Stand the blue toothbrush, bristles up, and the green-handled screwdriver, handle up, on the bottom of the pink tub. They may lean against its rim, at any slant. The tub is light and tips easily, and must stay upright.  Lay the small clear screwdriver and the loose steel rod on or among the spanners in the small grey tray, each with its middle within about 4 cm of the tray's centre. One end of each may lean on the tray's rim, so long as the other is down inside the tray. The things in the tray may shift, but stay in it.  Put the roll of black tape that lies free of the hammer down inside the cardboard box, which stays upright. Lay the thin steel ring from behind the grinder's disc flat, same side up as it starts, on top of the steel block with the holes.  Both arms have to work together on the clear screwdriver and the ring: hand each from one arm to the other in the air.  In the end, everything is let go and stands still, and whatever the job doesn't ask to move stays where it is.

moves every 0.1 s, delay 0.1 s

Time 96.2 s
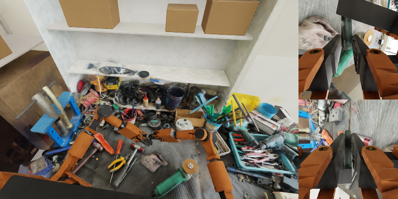C544 R498686369437568538571570491008e569643263 L498685356571570490569429490021e418642292 E508544

L500501500500500500505
hold
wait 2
L491492501
L483483503
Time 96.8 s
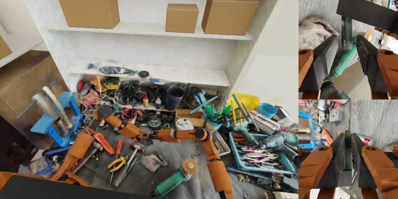C544 R498686369437568538571570491008e569643263 L498685356570570490570429490029e417642293 E508544

L475476505504503500500
L469472506507506500500e472497511
R512503501500500498492e516502504 L476485505516513500507e469499507
R524505501500499495492e523503506 L485498505525520500507
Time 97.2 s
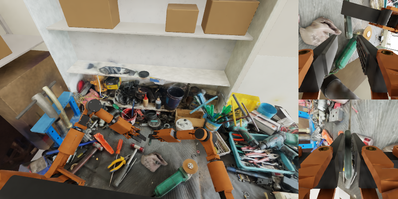C544 R498686368437568537571570491008e570643264 L487676358570571491568430479030e410642295 E508544

R544508503501498491492 L490502503527521500509
R557510504501498489492 L489502504527521500506
R565512504501498487492 L489503503527521500509
R566511504501498487492 L490503504527521500507
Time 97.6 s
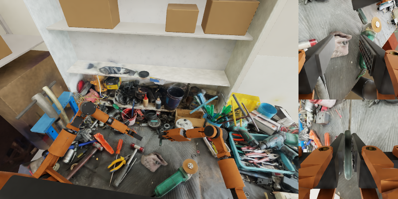C544 R517689370446576537580560494008e581643266 L483675360568573499554449433038e399642294 E508544

R567511504501498487492 L490503503526521500509
R566511504501498487492 L489502503526521500506
R566511504501498487492 L491502503523518500507
R567511504501498487492 L492502502519515500505
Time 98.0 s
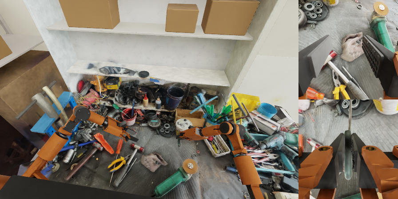C544 R545693371460584536590544498008e594643268 L479676362569572506527482405047e389642292 E508544

R566511504501498487492 L495501501513511500505
R566511504501498487492 L496501501508506500500
R566511503501498487492 L498501501504503500500
R567511503501498487492
